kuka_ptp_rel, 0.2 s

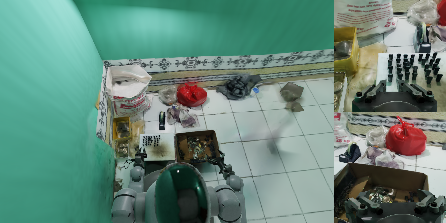R joints -106 76 55 116 9 -13 -32, 315 -324 255, 80 24 -55, 29 -96 2, 97. L joints 91 -87 -32 -109 -3 29 1, 386 228 174, 75 -1 -66, -1 -100 0, 20. Camera 46 35 1534, 44 -2 -90, -4 -100 0

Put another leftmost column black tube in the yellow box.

L: PTP_REL {A1 -1.47, A2 -0.01, A3 0.10, A4 2.28, A5 0.11, A6 -0.83, A7 0.09}
L: GRIP(20.4)
